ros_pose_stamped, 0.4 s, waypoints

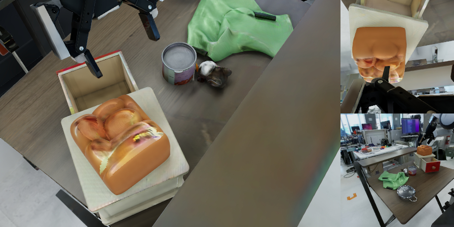R 712 -66 213, 54 -9 -84, 14 99 -1, 86. Camera 923 -218 562, -30 33 -89, 74 68 0
pose: {position: {x: 0.7117, y: -0.0656, z: 0.2126}, orientation: {x: 0.068, y: 0.956, z: -0.025, w: 0.285}}
gripper: {position: 0.0857}

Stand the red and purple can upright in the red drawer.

pose: {position: {x: 0.6991, y: -0.0028, z: 0.2063}, orientation: {x: 0.080, y: 0.981, z: -0.014, w: 0.176}}
gripper: {position: 0.0876}
